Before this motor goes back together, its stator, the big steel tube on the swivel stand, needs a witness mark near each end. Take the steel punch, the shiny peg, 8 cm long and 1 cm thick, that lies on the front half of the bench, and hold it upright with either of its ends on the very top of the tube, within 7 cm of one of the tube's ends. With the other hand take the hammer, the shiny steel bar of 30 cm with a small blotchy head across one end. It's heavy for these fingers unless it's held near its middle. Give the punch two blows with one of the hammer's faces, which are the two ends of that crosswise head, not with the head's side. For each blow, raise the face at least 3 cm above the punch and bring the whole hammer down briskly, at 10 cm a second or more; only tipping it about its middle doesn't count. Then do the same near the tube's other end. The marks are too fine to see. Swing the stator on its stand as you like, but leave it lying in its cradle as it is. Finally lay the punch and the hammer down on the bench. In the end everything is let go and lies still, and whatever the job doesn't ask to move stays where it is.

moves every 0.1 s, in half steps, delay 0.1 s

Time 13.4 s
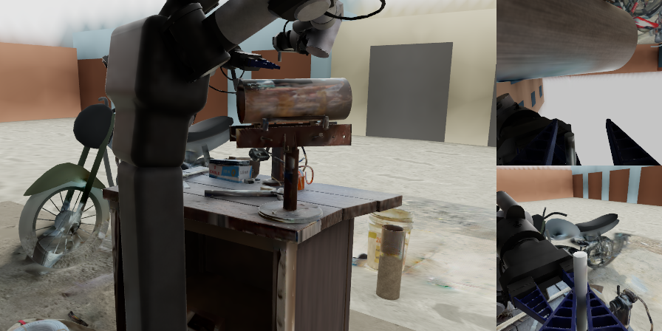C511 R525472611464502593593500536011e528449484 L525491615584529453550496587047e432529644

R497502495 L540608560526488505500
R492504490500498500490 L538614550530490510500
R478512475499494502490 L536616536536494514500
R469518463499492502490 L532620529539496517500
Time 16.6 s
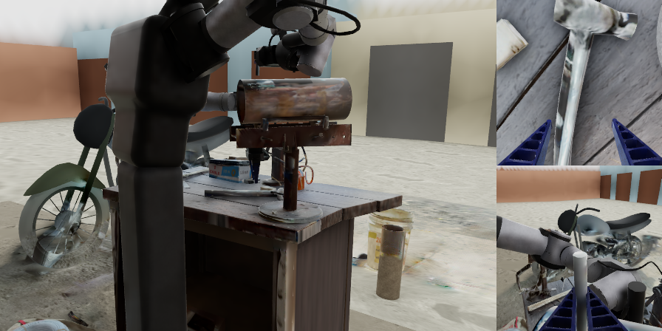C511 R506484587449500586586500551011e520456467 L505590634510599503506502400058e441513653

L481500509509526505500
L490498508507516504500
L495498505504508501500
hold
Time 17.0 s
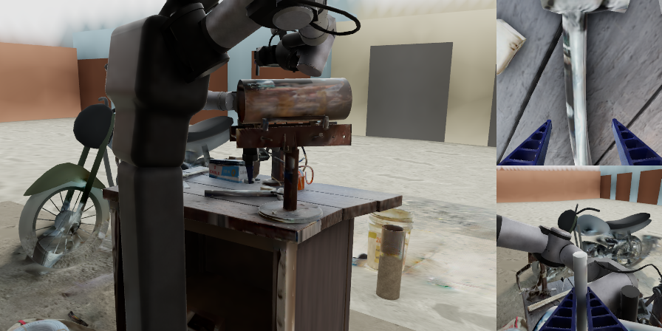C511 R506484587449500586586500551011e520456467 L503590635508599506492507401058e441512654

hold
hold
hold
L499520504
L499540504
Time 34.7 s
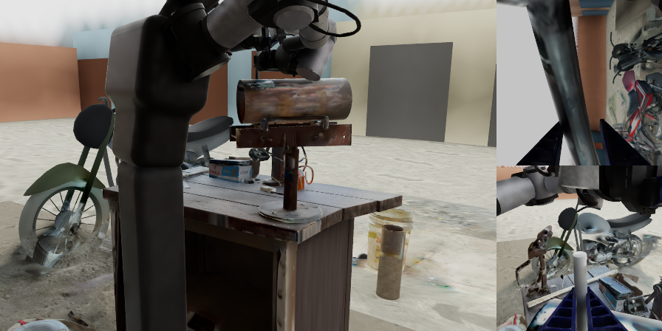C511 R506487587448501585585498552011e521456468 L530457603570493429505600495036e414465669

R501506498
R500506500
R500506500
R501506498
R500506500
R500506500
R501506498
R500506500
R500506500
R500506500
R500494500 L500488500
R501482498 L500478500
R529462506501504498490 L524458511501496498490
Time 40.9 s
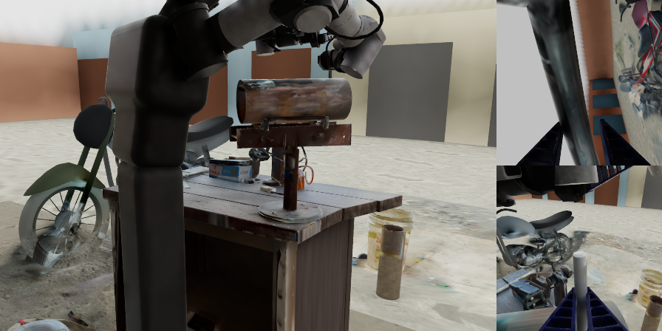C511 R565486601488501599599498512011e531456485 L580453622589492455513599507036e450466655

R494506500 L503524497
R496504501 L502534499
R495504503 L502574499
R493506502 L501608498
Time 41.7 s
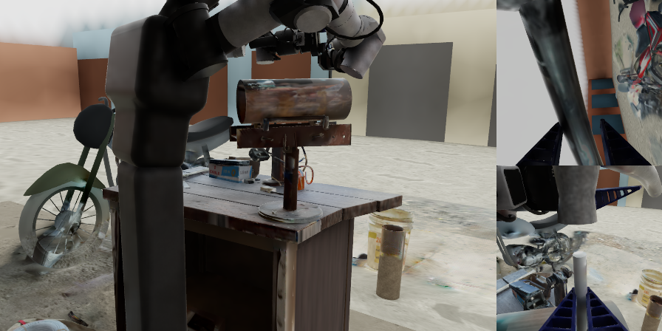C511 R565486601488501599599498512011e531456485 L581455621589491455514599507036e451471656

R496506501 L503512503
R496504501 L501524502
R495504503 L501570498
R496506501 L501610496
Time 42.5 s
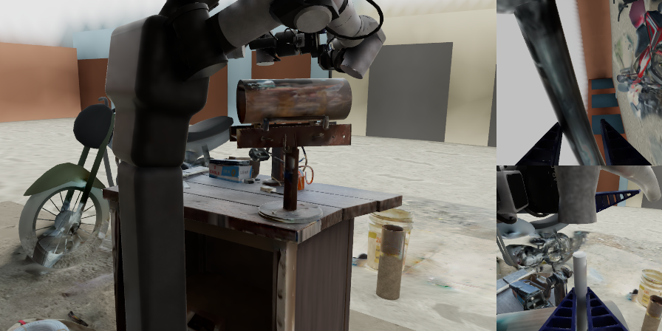C511 R565486601488501599599498512011e531456485 L581456622589491455514599507037e451471656

R496504501 L503502503
R495506503
R495506503
R496504501 L501504496
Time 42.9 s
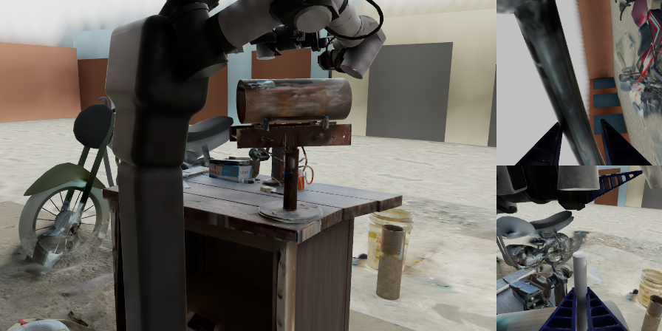C511 R565486601488501599599498512011e531456485 L581456623589492456513599507037e451469655

R496504501 L501504496
R496506501
R496506501
R496504501
R496504501
R496504501
R496506501
R496506501
R496504501
R496490501 L500490500
R496476501 L500478500
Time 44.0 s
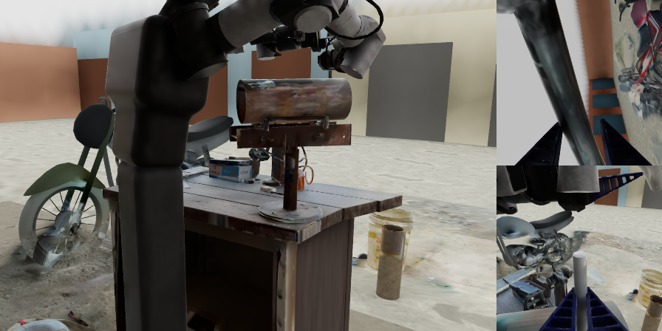C511 R565485601488502599599499512011e530455483 L581456622589492455512599507037e450468655

R472462472504496499490 L492484508492496506490
R451452441511494497490 L485498517484492512490
R430472419513494497490 L479534525474488520490
R414488411513492497490 L473560524467486524490
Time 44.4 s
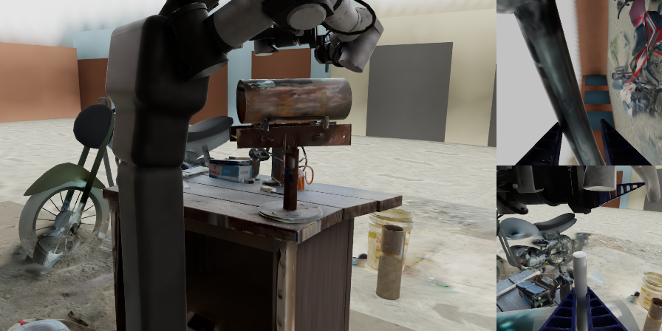C511 R559481592486499599599496514011e526455476 L580455624591494459506600498037e448465657

R405506413513494499490 L468580527464484526490
R407518415511496499490 L466580526464484526490
R403534420506496500490 L465578524464486526490
R406540427506498500490 L466578526466484526490
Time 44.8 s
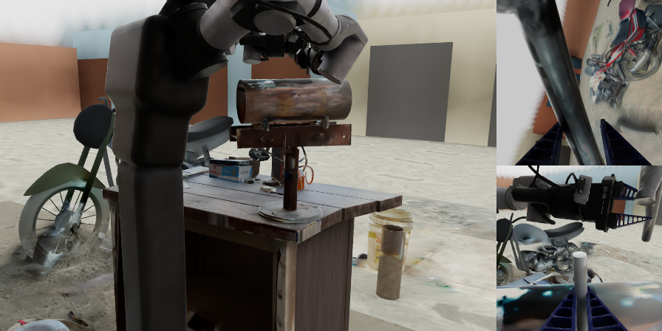C511 R542484574483493598598493516011e511460458 L573470630596502471489595471037e440468662

R405552435 L464578526466484526490
R406562440 L463580523466484526490
R410570449498500501490 L460582525468482527490
R414576456496502501490 L458584524470482527490
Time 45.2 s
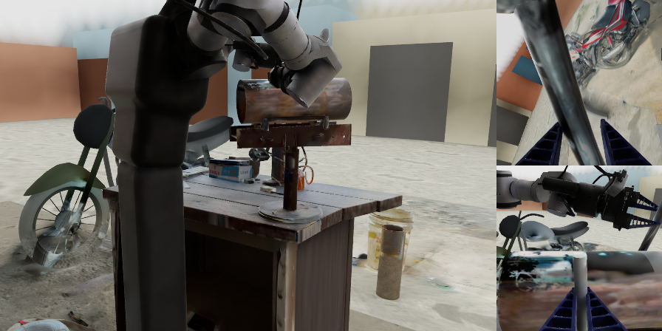C511 R523497560483492598598492517011e497463449 L566487636597515481477580445037e434471665

R420582468494504498490 L456584519472482528490
R424588475492504498490 L456588519474482528490
R431588486491502495490 L452592518478482529490
R438588494491502495490 L450594518479482532490
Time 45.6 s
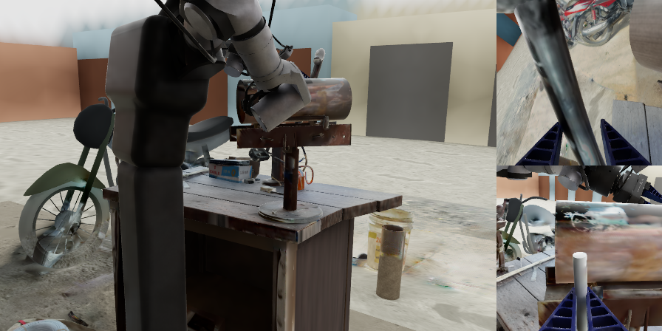C511 R507517553485499599598489515011e490465446 L557504640594532490471561426037e429472667

R446586502489502493490 L445596512481484532490
R450584507488500493490 L443594512485484531490
R457586515487500488490 L442594507489486532490
R461590521485500486490 L441598505493488533490
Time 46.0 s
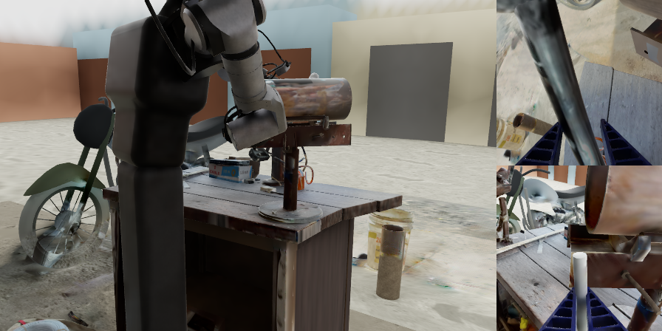C511 R495537553486511598598484516011e489473445 L546524643585553495469543415037e427473668

R466594528484498483490 L439596502497488534490
R470598535483498479490 L439594496497490534490e509522498
R476596543482496474490 L439592490499494535490e515528498
R481592547481494472490 L436594491501494535490
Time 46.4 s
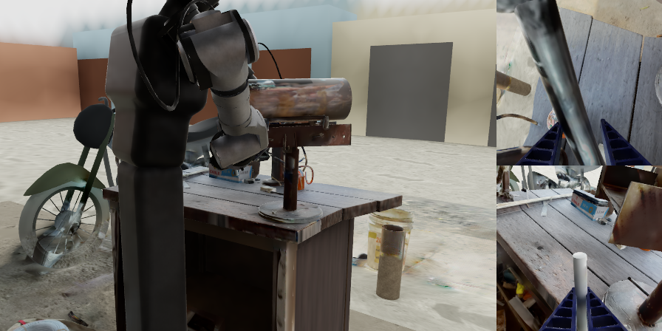C511 R488559558487528595594473521011e487488445 L533544643569573500467531411037e429475668

R490584551481492470490 L437594489503496536490
R494578554481490470490 L434598491504496538490
R500570556480486468490 L437596489507496537490
R503564557480484466490 L437594489507498537490
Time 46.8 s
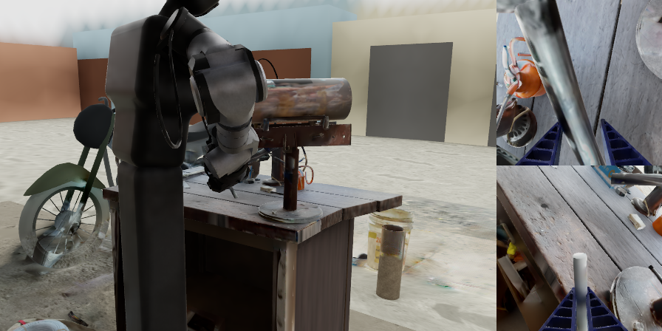C511 R486581568490549587583455535011e495506453 L518566640544590505463523410037e435481665

R507556558481482464490 L437596489505498536490
R509552558481482464490 L436598491504496538490e535556478
R514542557481480462490 L438594492503496536490e531560475
R518538557481478462490 L443590489502496532490
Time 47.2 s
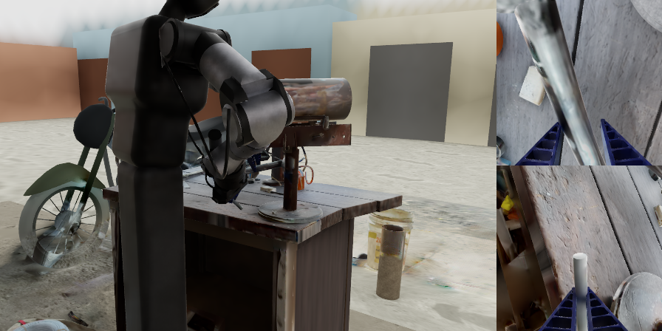C511 R488594578495565576562442553011e507518468 L506585637519598507459515410037e443489660

R520528549484480467490 L452578493503498528490
R520522543487482472490 L458572495502500525490
R515516535490486477490 L471558500502498517490
R515510531493488481490 L475548502501498513490
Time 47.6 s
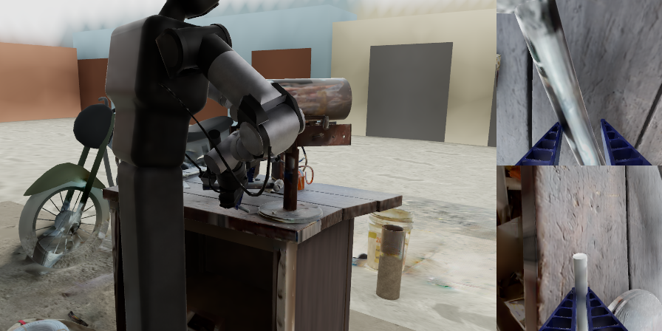C511 R492600584501573568543438566011e514524480 L499597636504600508459509409037e448496656

R509506521497492489490 L481532501500500508490
R507504514500496494490 L488524499
R502502509 L492514500
R502496509 L492508500
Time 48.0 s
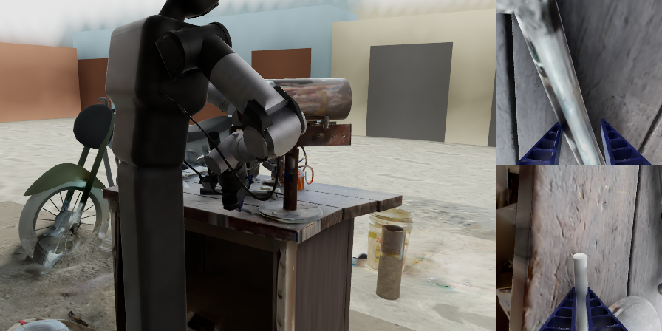C511 R493603587503575566534438570011e515526485 L497603636500600508459507409037e450500653

R500494508 L494504500
R499492510 L493504502
R499492510 L493504502
R500494508 L494504500
R498496506
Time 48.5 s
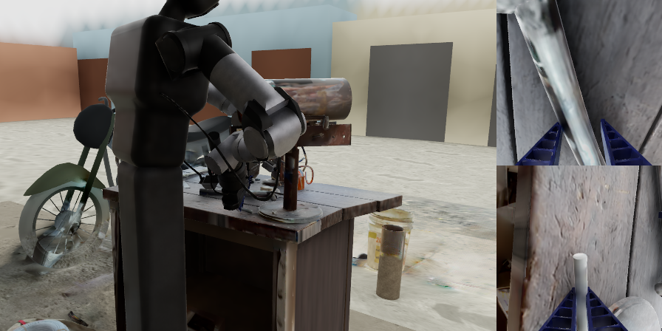C511 R493602587503575566534437570011e515526486 L497603636499600508459507409037e450500653

R500496506
R501496504
R501496502
hold
hold
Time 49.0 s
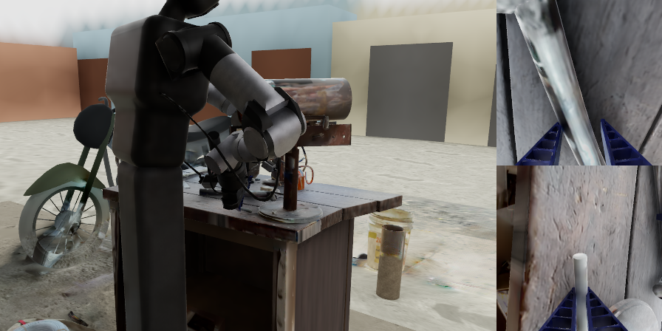C511 R493602588503575566534437570011e515526486 L497603636499600508458507409037e450500653

hold
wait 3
R502500501500500500514 L500500500502500501523
R500500500500500500508 L500500500502500501523
R500500500500500500505 L502500499500500500520
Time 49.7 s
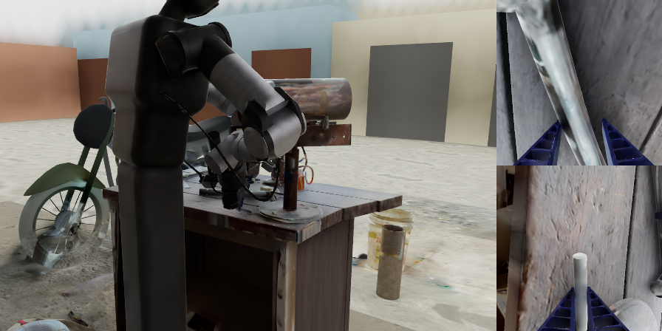C511 R493602588503575566534437570020e515526486 L496604636499600509459508409056e450500653

R501502498
hold
hold
hold
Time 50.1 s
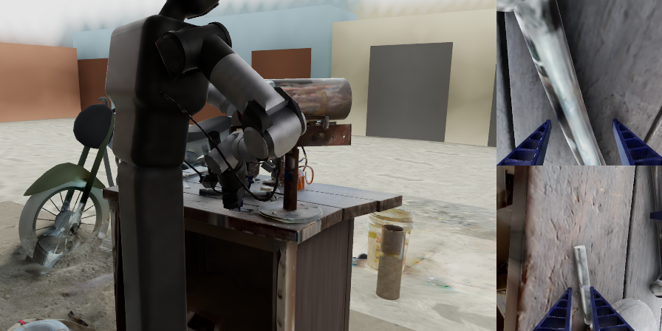C511 R493602588503575566534437570018e515526486 L496604636499600509459508409059e450500653

R501498496 L502492501
R501492496 L500482500
R501482490500500500504 L499462504
R502476484 L497446505
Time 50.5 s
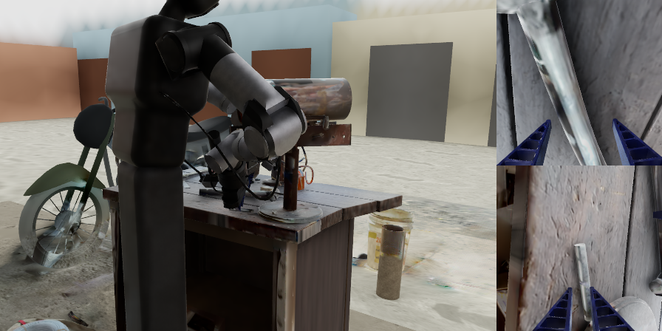C511 R493600587503575566534437570019e516525484 L496600636498600509459507409059e449498654

R508474477500500500506 L498444506
R511474474 L497450503
R510478478499500502505 L499466504
R507480483 L499478502
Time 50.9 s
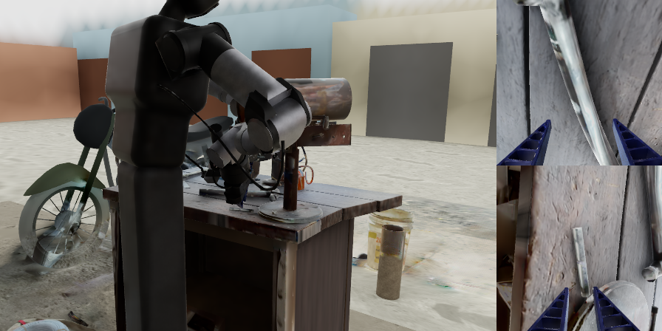C511 R495596582503575566534437570026e517521481 L496591636499600509459508409059e448493657

R505484491 L498490501
R502490494 L499496502
R499494498
hold
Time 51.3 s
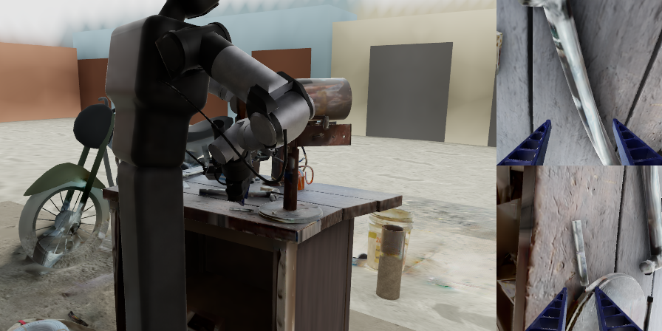C511 R497593580503575566534437570028e519517478 L496589636499600509458508409059e448492657

hold
hold
hold
hold
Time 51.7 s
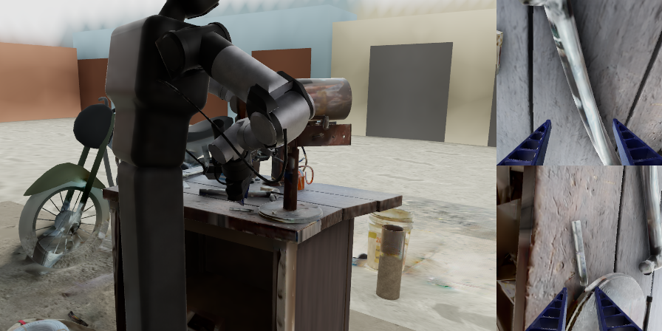C511 R496593580502575566534437570028e519517478 L496589637499600509459508409059e448492657

hold
hold
hold
hold
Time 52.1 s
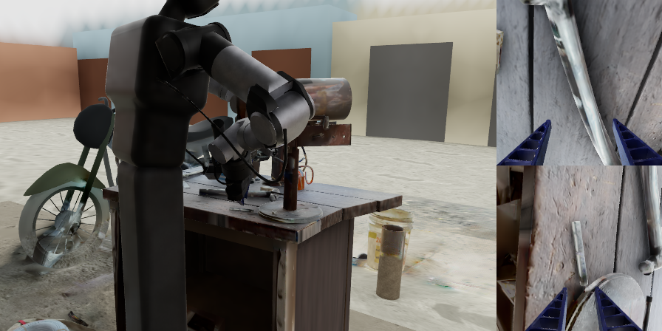C511 R496593580502575566534437570028e519517478 L496589637499600509459508409059e448492657

hold
hold
hold
hold
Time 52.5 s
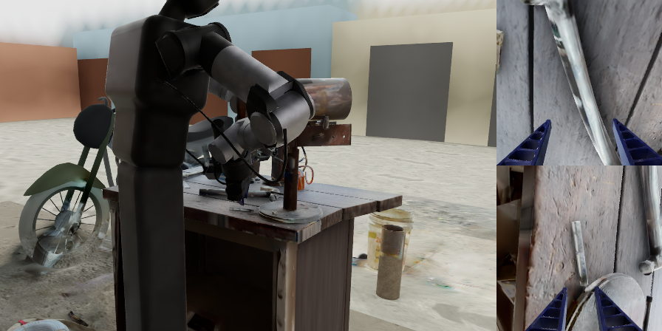C511 R496593580502575566534437570028e519517478 L496589637499600509459508409059e448492657

done
